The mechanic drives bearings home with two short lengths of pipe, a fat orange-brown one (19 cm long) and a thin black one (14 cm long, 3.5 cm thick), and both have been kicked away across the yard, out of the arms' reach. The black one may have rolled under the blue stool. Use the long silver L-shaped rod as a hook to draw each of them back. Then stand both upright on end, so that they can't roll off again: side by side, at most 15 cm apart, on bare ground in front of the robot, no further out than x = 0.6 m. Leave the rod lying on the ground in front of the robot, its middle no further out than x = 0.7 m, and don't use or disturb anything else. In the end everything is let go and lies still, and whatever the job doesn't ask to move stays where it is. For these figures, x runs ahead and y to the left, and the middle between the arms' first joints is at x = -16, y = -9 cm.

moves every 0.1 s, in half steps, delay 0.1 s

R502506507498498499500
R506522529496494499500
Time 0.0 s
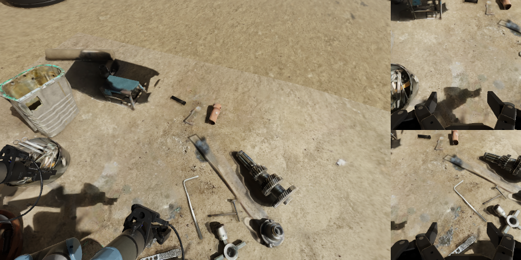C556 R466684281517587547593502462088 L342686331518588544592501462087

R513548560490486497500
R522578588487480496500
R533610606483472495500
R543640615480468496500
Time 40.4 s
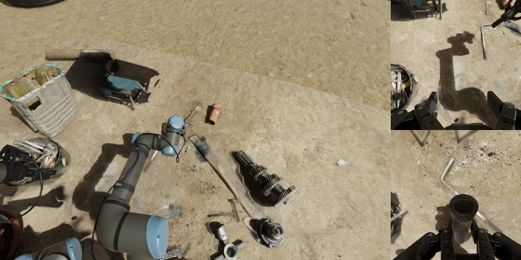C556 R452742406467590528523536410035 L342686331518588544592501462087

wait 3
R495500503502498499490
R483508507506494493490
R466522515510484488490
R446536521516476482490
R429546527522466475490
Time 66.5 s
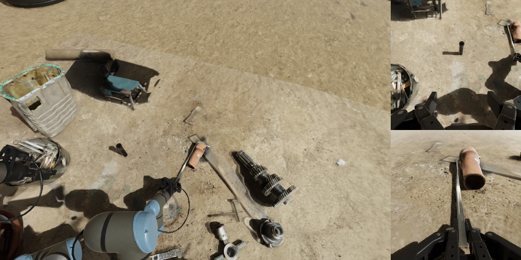C556 R473786352534562571590500457015 L342686331518588544592501462087

R483494472
R484496470
R484496470500502500490
R484496470
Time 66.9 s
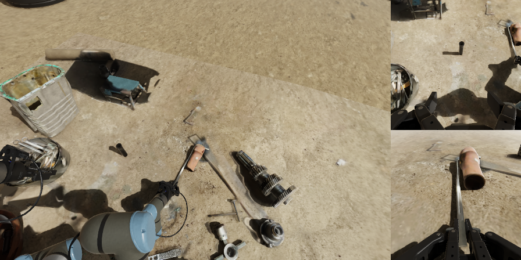C556 R471786347534562571590500457015 L342686331518588544592501462087

R484496470
R489496480
R489496480
R487496480
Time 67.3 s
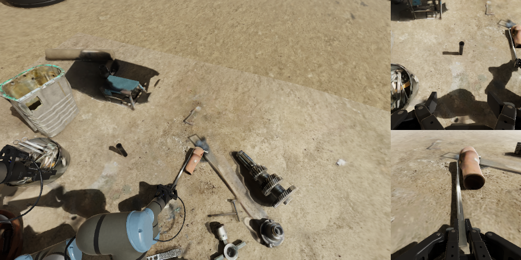C556 R468786342535562570590500456015 L342686331518588544592501462087

R484496470
R484496470
R484496470502502501490
R487496475
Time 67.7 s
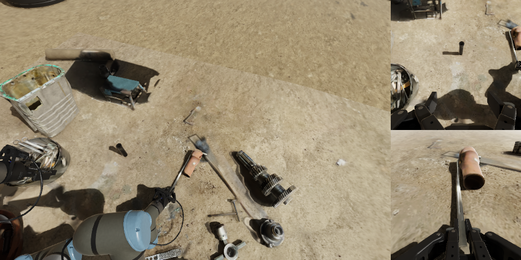C556 R466786337535562570590500456015 L342686331518588544592501462087

R491498487502502501540
R497502495500500500540
R498468499500500500540
R498436499500500500540
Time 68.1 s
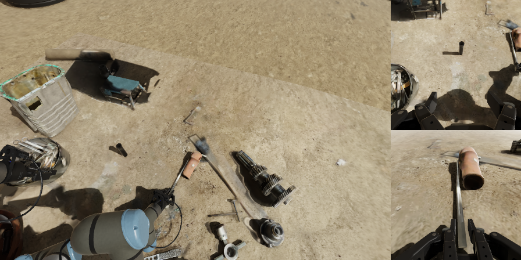C556 R465786335535562570589500455032 L342686331518588544592501462087

R501392504500500500540
R502380509500500500536
R502414507502500501524
R499460502502500501511
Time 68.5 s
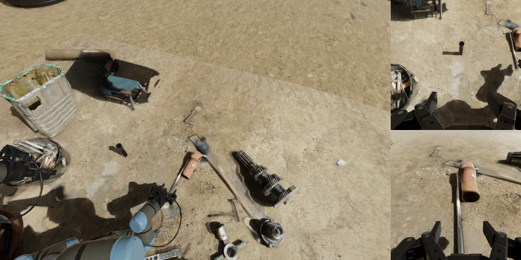C556 R465769335535562570589500455082 L342686331518588544592501462087

R500500500
hold
hold
hold
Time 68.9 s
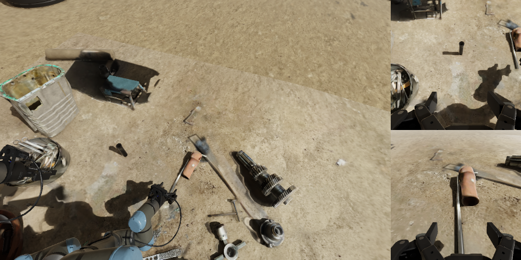C556 R465767336535562570589500455087 L342686331518588544592501462087

hold
R511464512485500508500
R524430526471500514500
R534394539460500521500
R532400539460500521500
R533398537460500521500
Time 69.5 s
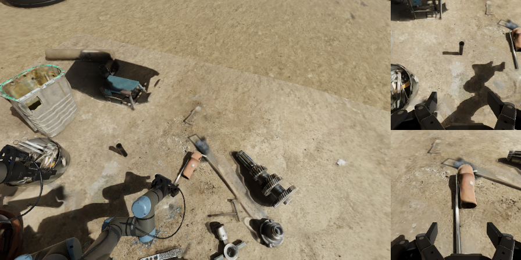C556 R469755340529576558589500455087 L342686331518588544592501462087

R533400537461500520500
R522434523473500513500
R509470511488500505500
hold
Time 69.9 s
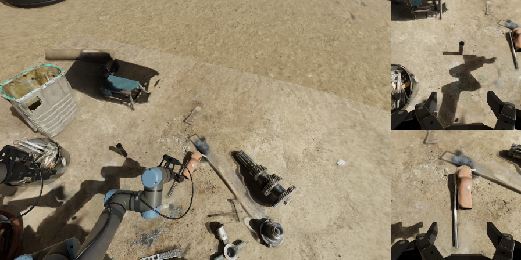C556 R474740346520589540589500455087 L342686331518588544592501462087

hold
R501502502
R503504511498500501500
R507506525493500502500
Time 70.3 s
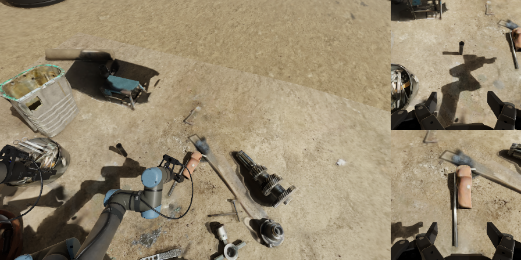C556 R474741346520589540589500455087 L342686331518588544592501462087

R511506541488500505500
R514510550484500506500
R518514558479500506500
R521520563477498508500
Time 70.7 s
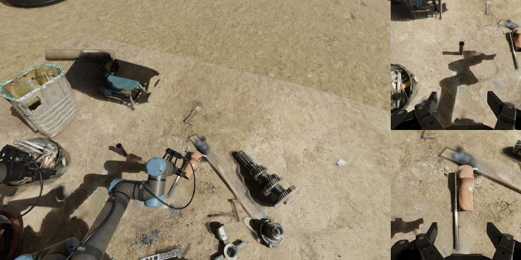C556 R475742353518593533589499455087 L342686331518588544592501462087

R526524566474498509500
R529528565472498510500
R531532564471500512500
R532536560471500512500
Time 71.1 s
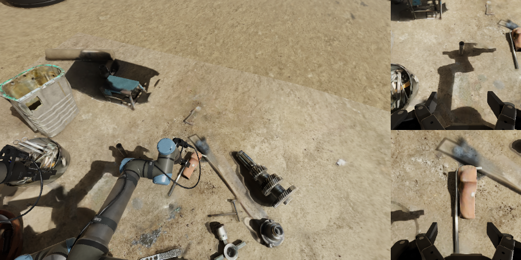C556 R480746365512598517590497456087 L342686331518588544592501462087

R535540552471502514500
R533542543469500514500
R533546535468502516500
R532548526470502516500
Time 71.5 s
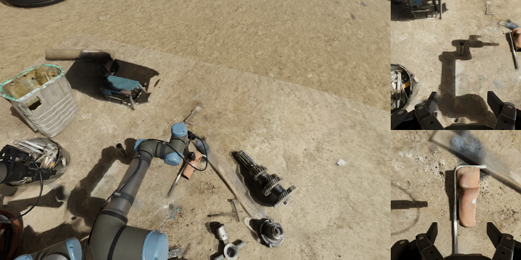C556 R486753374503600499590496457087 L342686331518588544592501462087

R531548515472502517500
R527546506475502515500
R525542499475502515500
R523540494477504514500
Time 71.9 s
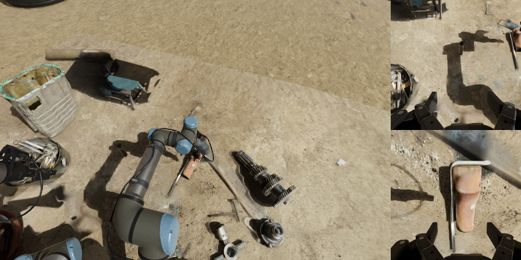C556 R491761377493598481590498456087 L342686331518588544592501462087

R519536491480502513500
R514532488484502512500
R512526489487502509500
R507520490489502507500
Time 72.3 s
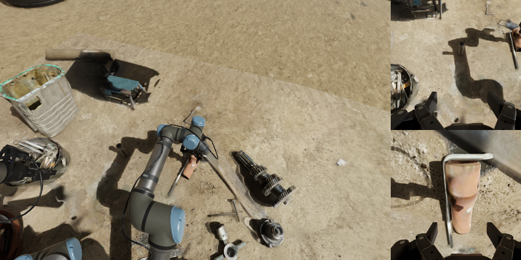C556 R494767375485594470589499455087 L342686331518588544592501462087

R504514493494502505500
R501506496
hold
R502496501
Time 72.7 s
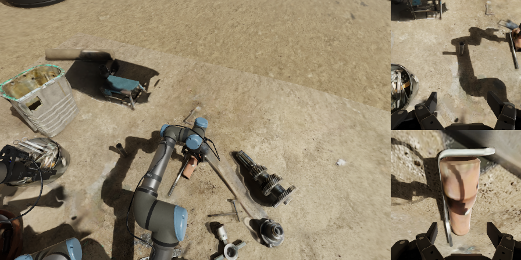C556 R495770374482593467589500454087 L342686331518588544592501462087

R502496501
R502496501
hold
hold
hold
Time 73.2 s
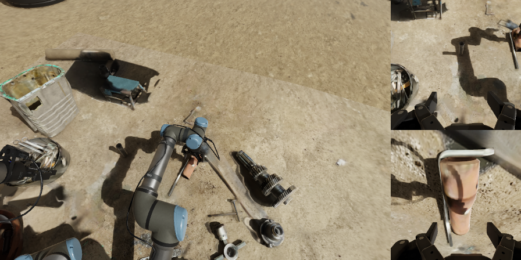C556 R495769374482593467589500454087 L342686331518588544592501462087

R501510504
R502522509500498500500
R505532512
R503528509
R501528504
R498530501
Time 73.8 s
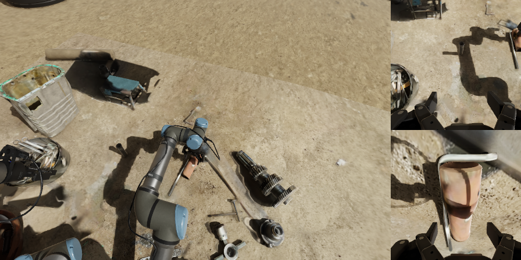C556 R496773376483593467589501455087 L342686331518588544592501462087

R498538499498498499500
R498526499
R499530498
R497534497
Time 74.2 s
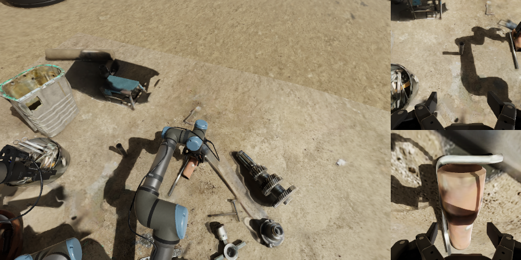C556 R496778375483593466589500455087 L342686331518588544592501462087

R497532497
R497524497
R498516499
R499508502
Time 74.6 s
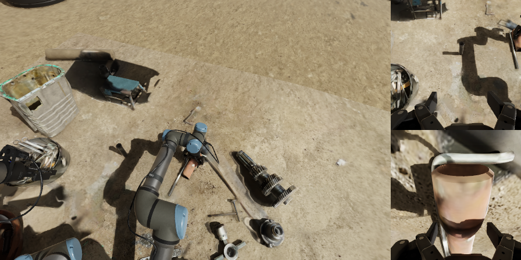C556 R495784375483593466589500455087 L342686331518588544592501462087

R498506501500500500460
R498506499500500500460
R498504499500500500460
R498502499500500500460
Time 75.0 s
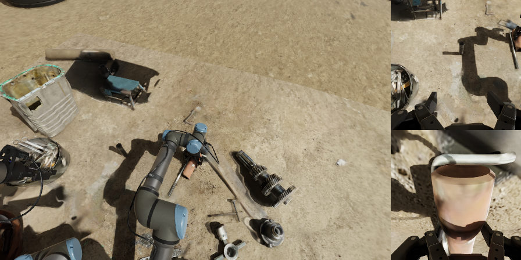C556 R495785375483593466589500455068 L342686331518588544592501462087

R500502500500500500460
R500500500500500500460
R500500500500500500460
hold
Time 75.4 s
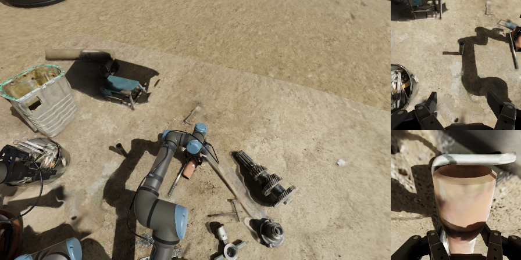C556 R495785375483593466589500455065 L342686331518588544592501462087

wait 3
R496460493
R493420483
R478396475516496494490
R468402476532494491490
R456408472545490488490
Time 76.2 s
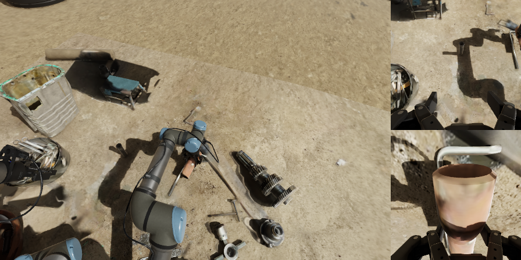C556 R493773372485594470590501456065 L342686331518588544592501462087

R459406477545490488490
R458410473545490488490
R459408475545492488490
R458408473545492488490
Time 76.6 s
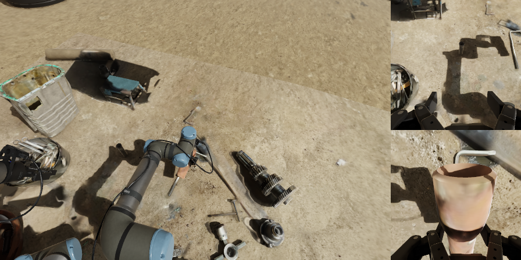C556 R486757367493600497593505462065 L342686331518588544592501462087

R457406475545490488490
R458408473545490488490
R457408475545490488490
R474440484529494492490
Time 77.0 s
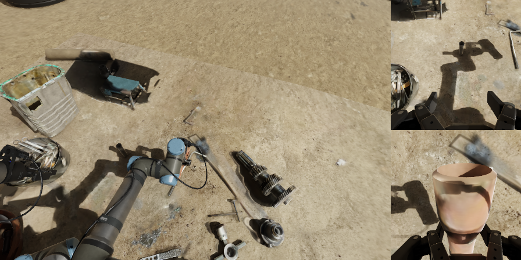C556 R478742362499597524595508470065 L342686331518588544592501462087

R487470494514498496490
R501496502
hold
hold
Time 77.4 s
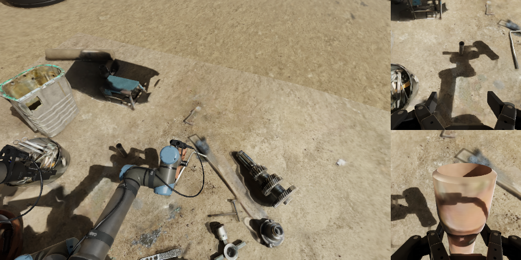C556 R476736360501594533596508472065 L342686331518588544592501462087

R498500506
R494506515503498497490
R483516528506496495490
R474526544511494493490
R464536556513494491490
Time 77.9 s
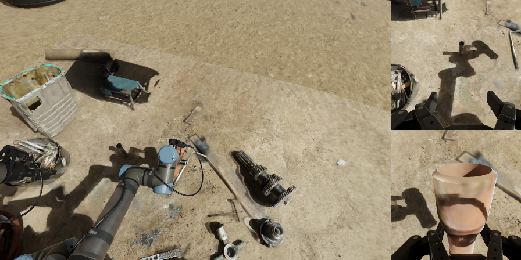C556 R474737364503593536596507474065 L342686331518588544592501462087

R455540566518492489490
R443544571520492487490
R434546574522492488490
R424548573525492487490
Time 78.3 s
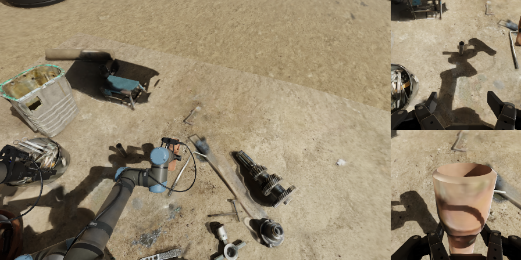C556 R466744376507588546598503479065 L342686331518588544592501462087

R416548571527490487490
R408548564529490488490
R403544559528490490490
R398542547530492490490
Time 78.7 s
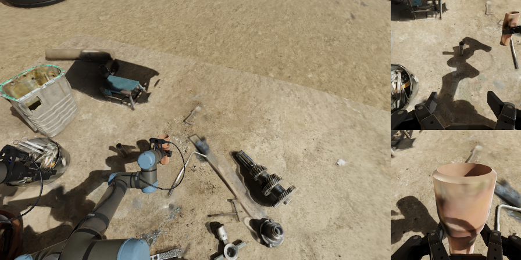C556 R451752388511578561599499485065 L342686331518588544592501462087

R397536538532492491490
R396534525531494493490
R399528516530494497490
R403524502530494498490
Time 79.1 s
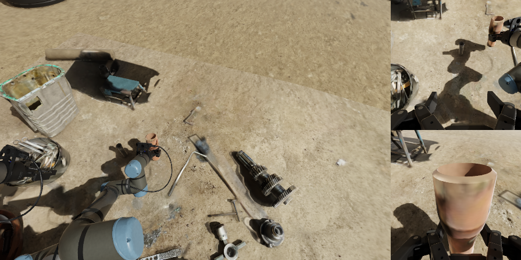C556 R432758395511564576599496489065 L342686331518588544592501462087

R410520494529494500490
R416516487527494500490
R425514484523496501490
R437510479520496502490
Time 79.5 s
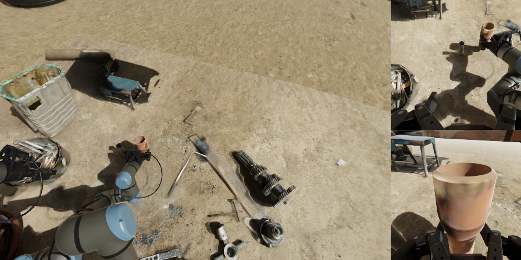C556 R416761394508549587600498492065 L342686331518588544592501462087

R448508478518498501490
R460506480516498503490
R469506485510498501490
R482504490
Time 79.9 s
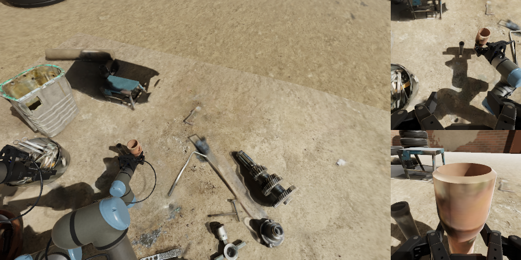C556 R407762391506539592600499493065 L342686331518588544592501462087

R491502495
hold
hold
hold
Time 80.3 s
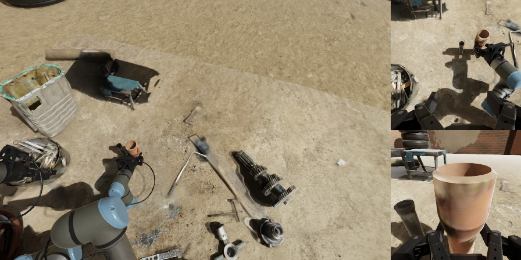C556 R405762390506538592600500494065 L342686331518588544592501462087

hold
R500502500
R500504500
R500506500
R500508500
R500508500
R500506500
R500506500
